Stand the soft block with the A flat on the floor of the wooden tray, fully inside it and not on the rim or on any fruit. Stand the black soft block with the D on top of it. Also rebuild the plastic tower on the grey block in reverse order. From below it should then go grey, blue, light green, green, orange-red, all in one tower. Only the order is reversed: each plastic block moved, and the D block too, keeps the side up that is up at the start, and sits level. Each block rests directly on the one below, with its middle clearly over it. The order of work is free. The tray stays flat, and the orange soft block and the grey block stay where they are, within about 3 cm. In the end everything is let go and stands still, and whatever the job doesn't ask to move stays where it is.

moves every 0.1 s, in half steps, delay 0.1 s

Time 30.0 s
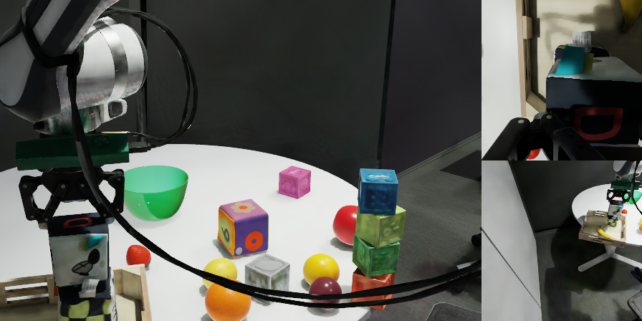C520 R442603445500600499402499479069e521477379

R506510493
R506506493
R506502493
R506500493
R506500493
R508500494
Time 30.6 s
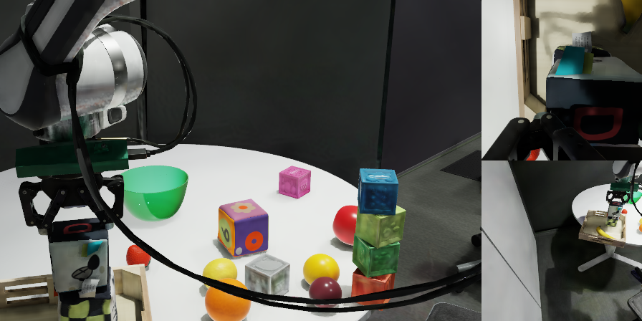C520 R442605445500600499402499479069e521477379

R508498494
R505496495
R505494497
R505492497
R504492499
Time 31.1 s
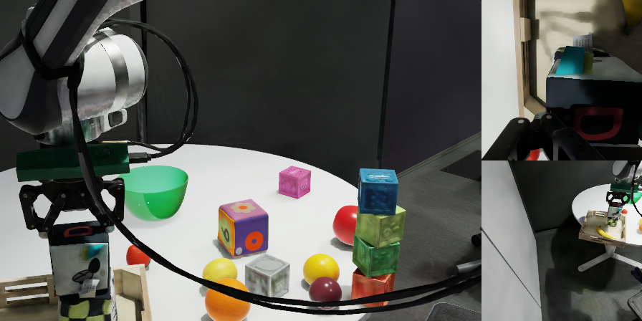C520 R443606444500600499402499479069e521477379

R504494499
R504496501
hold
hold
hold
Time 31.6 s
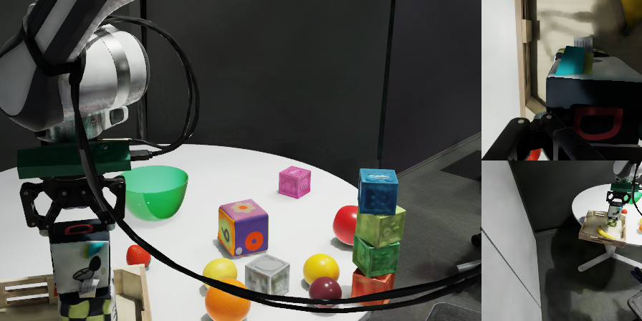C520 R443605444500600499402499478069e521476379

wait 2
R499500502500502500519
R499500502500502500519
R499500502500502500519
R499500502500500500512
hold
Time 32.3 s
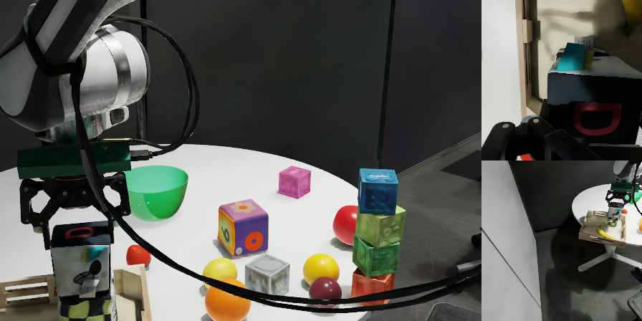C520 R443605444500600499402500479088e521476379

hold
R498486499
R498472499
R504442501
R511418499501502498500
R551408504499506498500
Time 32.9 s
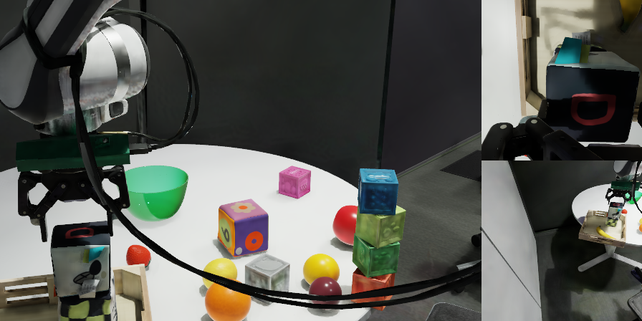C520 R442599445498600501402499479088e524474378

R588408506497510497500
R610428506495510496488
R618446502495510496488
R613458496495508496491
R581474491495504496500
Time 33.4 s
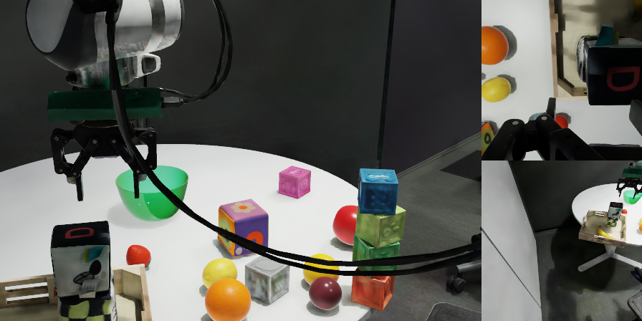C520 R458586450499600502401499486075e534465375

R579478493496504499500
R582478498
R592476505496504499500
R572480503
R573478506498502501500
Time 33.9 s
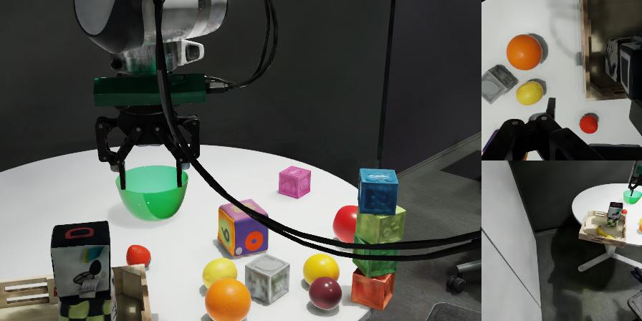C520 R472583451501600501400501491075e543459373

R579478505498502501500
R590478511499502502500
R571480507
R573480508499500502500
R574480510499500502500
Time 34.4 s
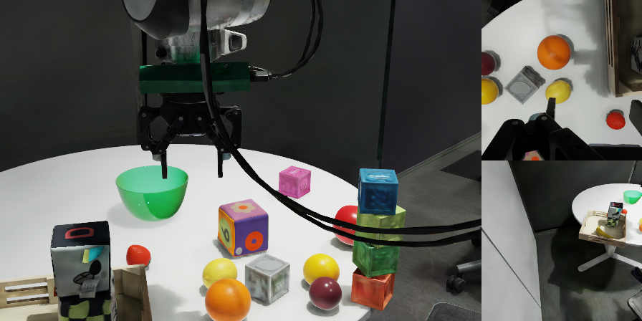C520 R486580453501600500400501496075e551455372

R586482513499502502500
R568484510
R572484512501500502500
R575482513501500502500
R587482516501502502500
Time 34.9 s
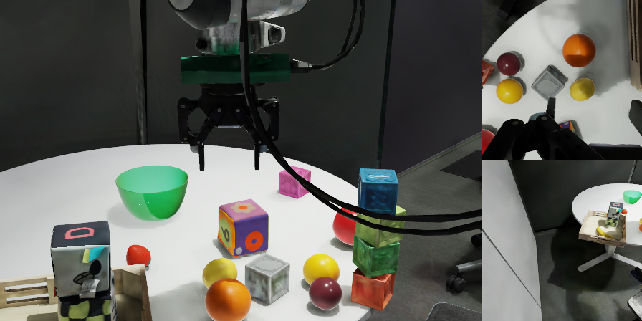C520 R500578455501600499400501499075e558453370

R567484512
R571484513501500504500
R575486515501502504500
R586486518
R568488517
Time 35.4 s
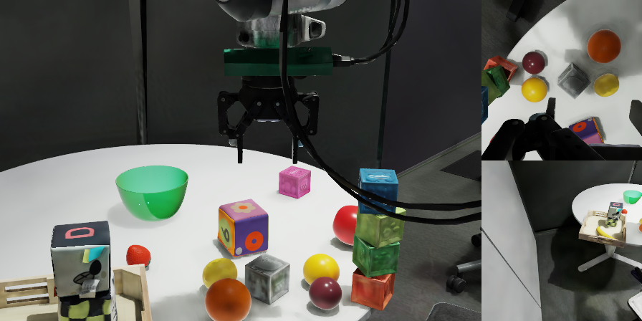C520 R514576458501600499400501504075e565451368

R570486517503500503500
R574488516503502503500
R586488520503504503500
R566490516
R570490517503500503500
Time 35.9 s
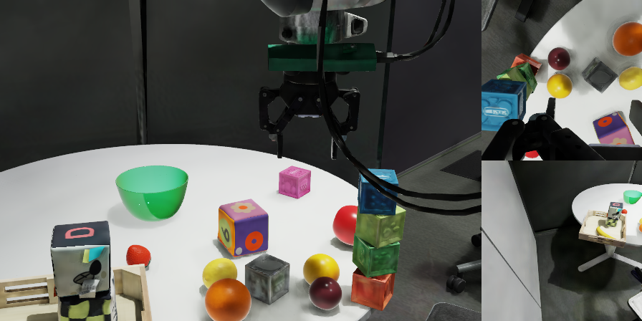C520 R529576460501600499400501508075e571450367

R573492520501500502500
R587494524502502501500
R569494521
R566496518504500501500
R560498517
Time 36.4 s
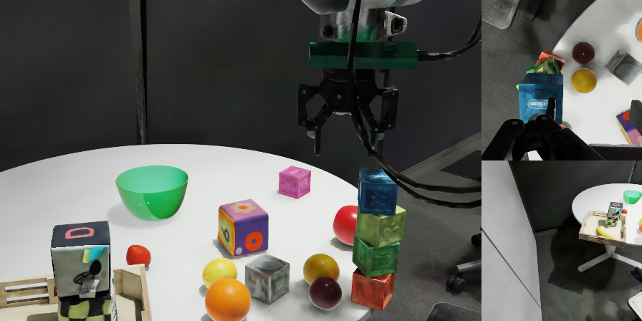C520 R542576463501600499401501512075e575450366

R558500516503500503500
R555500517
R543498516
R531504515
R521508514
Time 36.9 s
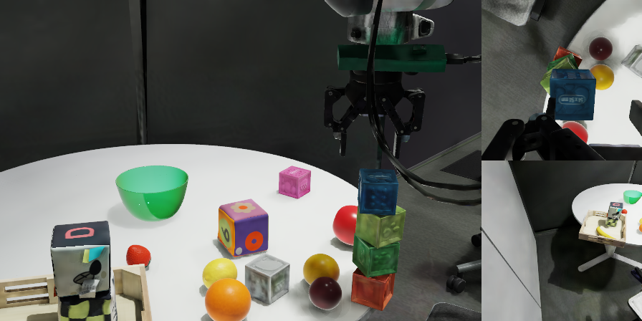C520 R551577464500600499401500514075e577450365

R517512513
R517514513
R517516515
R518518517
R516516519
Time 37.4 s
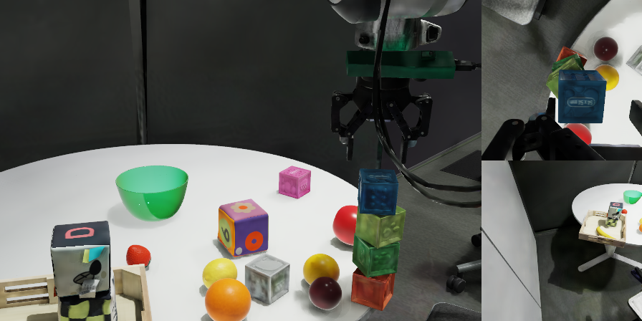C520 R553579463500600499401500513075e577450366

R514512518
R509508519
R507506519
R507504519
R507504519
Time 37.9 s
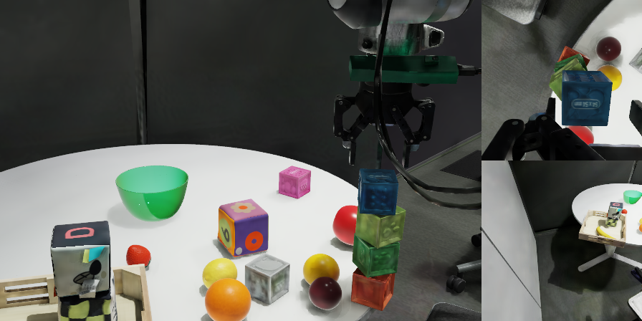C520 R553580464500600499401500513075e577450367

R506504516
R503502513
R499498510
R498498508
R497498503
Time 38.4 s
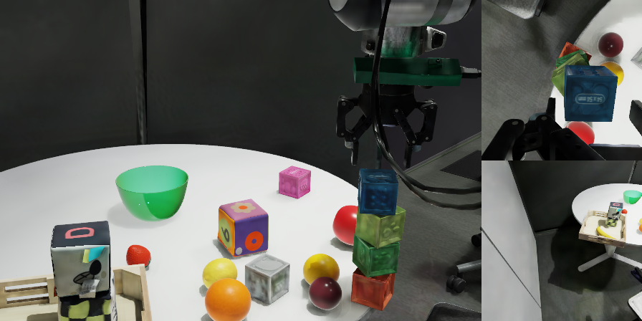C520 R554581466499600500401499512075e576450368

hold
hold
hold
hold
hold
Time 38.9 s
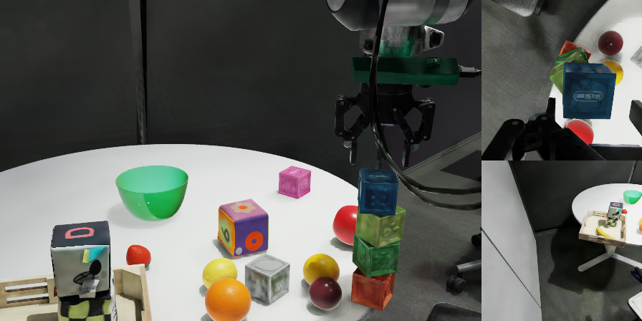C520 R554581466499600500401499512075e574451369

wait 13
R501510498
R501522498500498500500
R501548498
R502572501
R502564507
R506548510503496497500
R505528514505496495500
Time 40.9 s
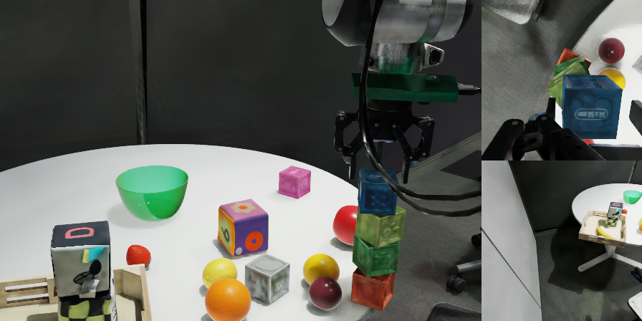C520 R554588464499600497401499512075e571451371

R502514515507496498500
R502506517506496500500
R502504515506496500500
R503506511
R502506507
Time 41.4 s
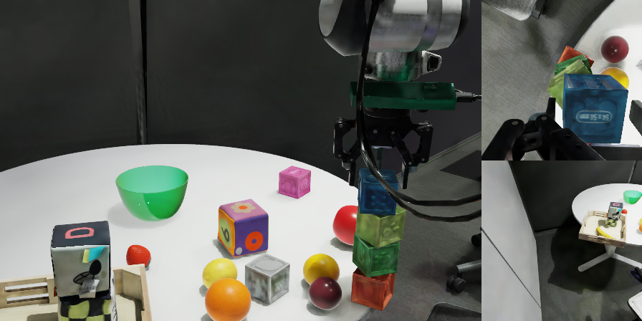C520 R554589465499600499401499511075e569452373

R503506503502500499460
R502504501500500500460
R501500498500500500460
R501498498500500500460
R501498498500500500460
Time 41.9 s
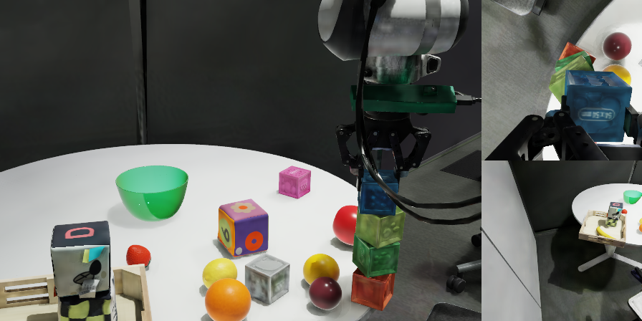C520 R554590466500600500401500511048e569452373

R501498498500500500460
R501482498500500500460
R501468498500500500460
R486440498500488500490
R472414496498476499490
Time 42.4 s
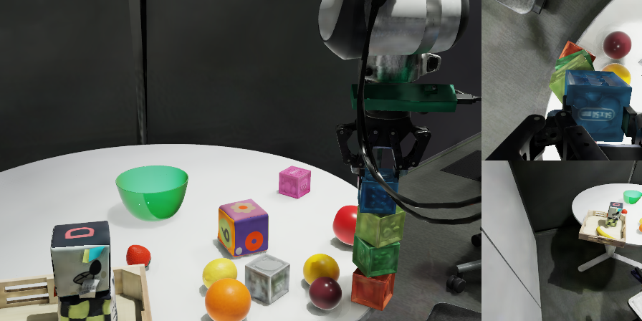C520 R554589467500600501400500509048e570452372

R443422495498464501490
R422440495498458501490
R433462494496464499490
R429490495495462496490
R426508498495460496490
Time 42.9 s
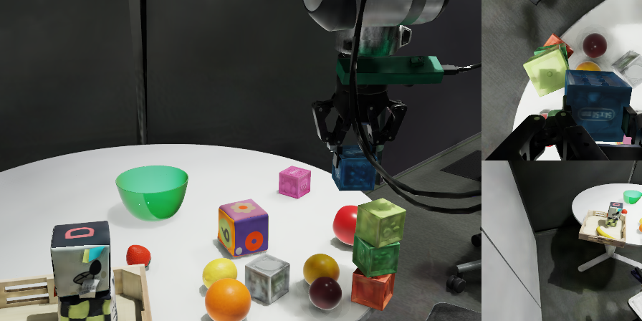C520 R542580466498600502401499486048e571451369

R437514501495466496490
R434528507495464496490
R430540512497460495490
R438536514499466496490
R435546517499464496490
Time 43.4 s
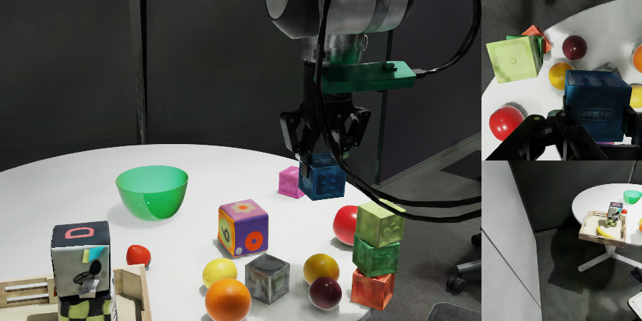C520 R530585465499600500407499463048e564453372

R433554519501462498490
R441548519501466498490
R443558519501464498490
R441566519501460498490
R450560517501466498490
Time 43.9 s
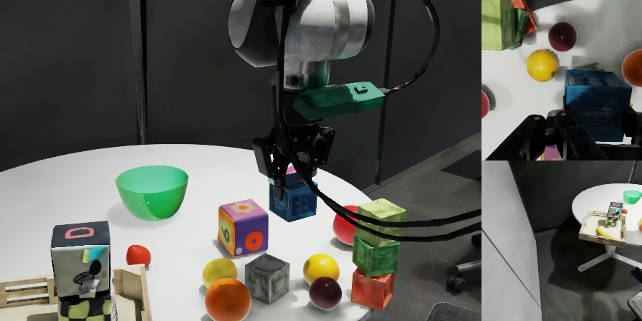C520 R519594465499600500419499442048e554457378

R458568517501466498490
R466568518500466500490
R470566517499468502490
R477548516499478502490
R481542516499486502490
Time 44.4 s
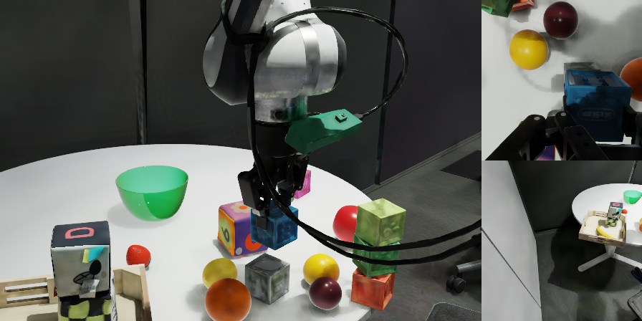C520 R514606466501600500432500426048e545462384

R484534514499492502490
R486532513
R487528511
R487526511
R487524511
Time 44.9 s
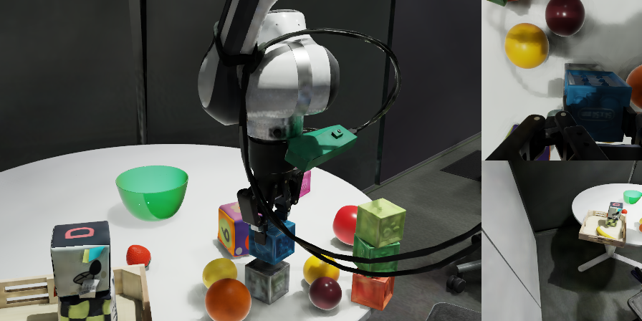C520 R513612466501600500435501424048e542465387

R487522511
R487522511
R487518509
R487514509
R485508508
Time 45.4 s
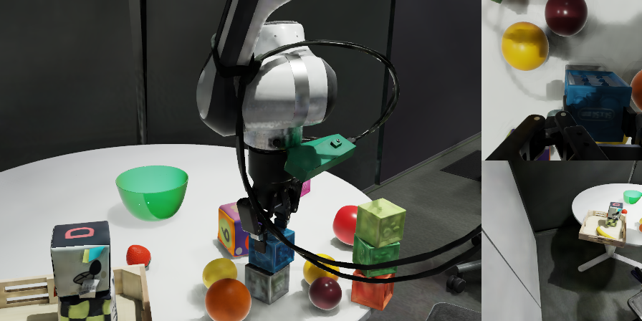C520 R513615466501600500435501424048e541467389

R485504508
R485502508
R488502507
R488502507
R490502506
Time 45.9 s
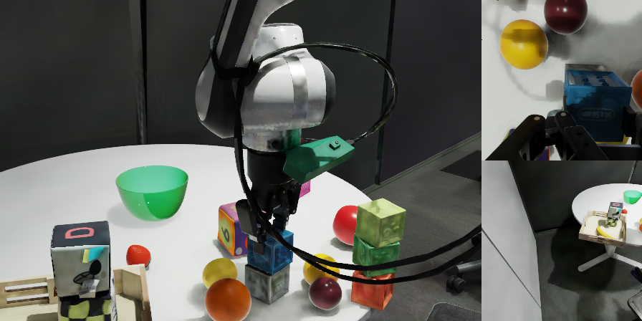C520 R512616467501600500435500424048e540468390

R495502505
R498502501
R498500499
hold
hold
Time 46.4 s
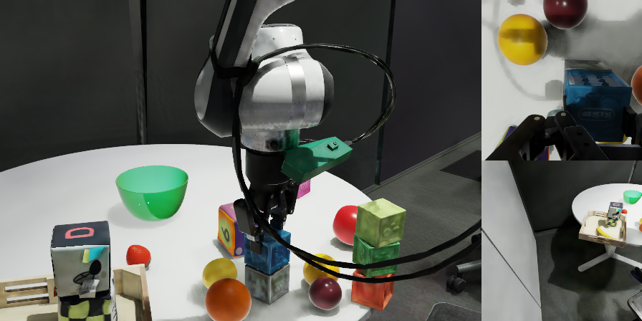C520 R512616468500600500435500424048e541468390

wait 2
R501498498500500500528
R501498498500500500528
R501498498500500500528
R501498498500500500520
R501498498500500500510
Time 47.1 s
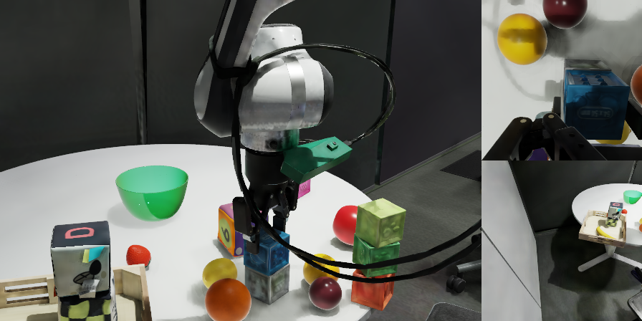C520 R512616468500600500435500424075e541468390

hold
R501484498
R501470498
R509434498500504500500
R520400495498510499500
R557382489497518497500
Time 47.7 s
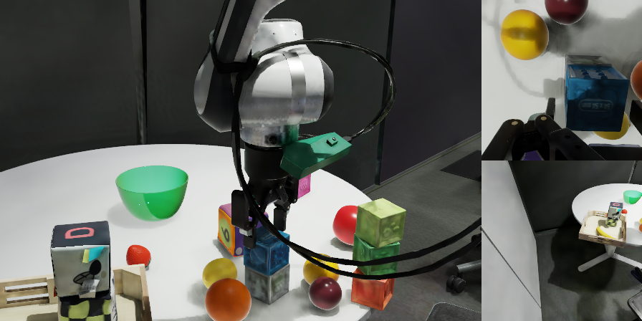C520 R511611470499600501434500425076e544466388

R589376479497524497500
R606398469496524499500
R608420462494524498500
R603440458494522498500
R572462464494516498500
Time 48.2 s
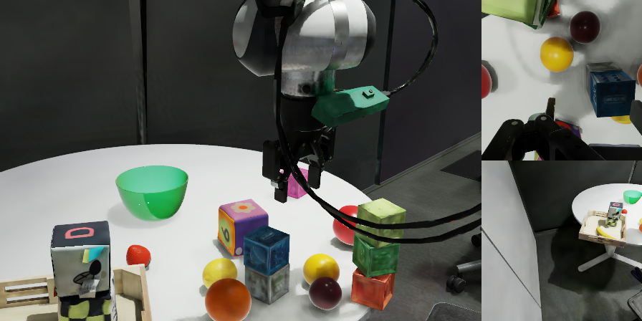C520 R528594471499600502425501434076e555457380

R572470466496516499500
R579474470496516499500
R593472472495518496500
R576476473496516499500
R574480473496516499500
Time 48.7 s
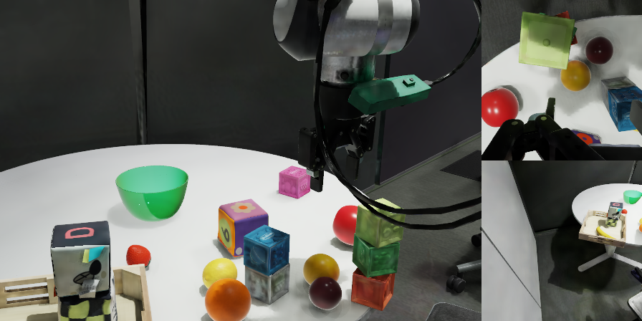C520 R541590469499600501420500441076e563454376

R568488473496514499500
R566494473496514499500
R561496475496512499500
R546496477496510499500
R534502481496508499500
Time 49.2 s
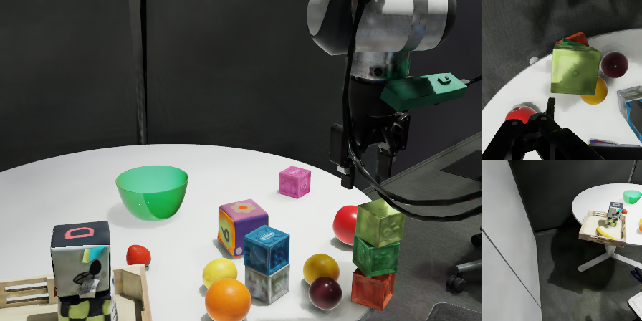C520 R552589468499600501416500446076e567453374

R524510482
R519514484
R518518486
R517520490
R518522495
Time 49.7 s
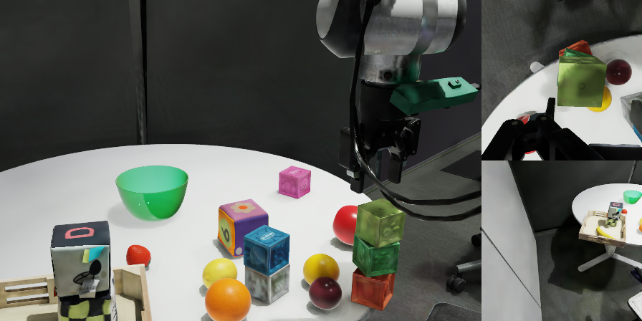C520 R554591466499600499415499448076e568453374

R519524497
R517522498
R515516500
R513512499
R511508499
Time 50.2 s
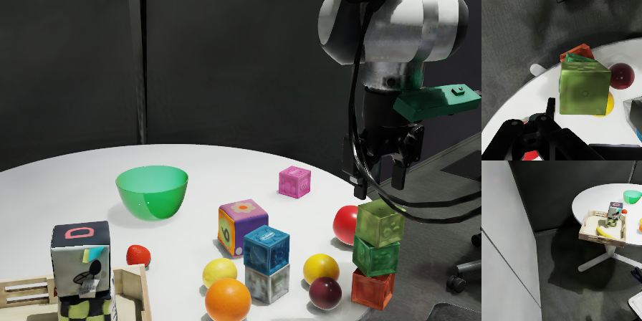C520 R555593466499600499414499448076e567453376

R510508501
R510508501
R509508498
R507506498
R504502499
hold
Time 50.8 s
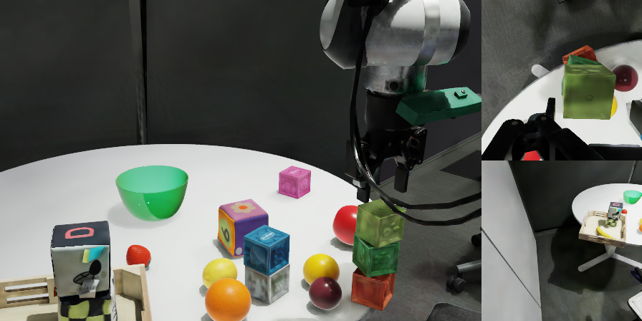C520 R556594465500600499414499449076e567453376

hold
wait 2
R498512501
R498524501
R498548499
R498570499
